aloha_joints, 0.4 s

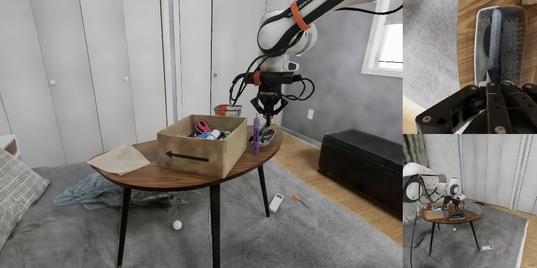R joints -10 15 10 -107 -5 119 62, 608 -5 74, -2 -2 -100, 85 52 -2, 0. Camera 32 614 304, 82 -49 -31, -52 -85 -3
[-0.172, 0.266, 0.183, -1.876, -0.081, 2.085, 1.080, 0.00]

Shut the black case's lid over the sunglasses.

[-0.181, 0.270, 0.181, -1.927, -0.063, 2.157, 1.065, 0.00]
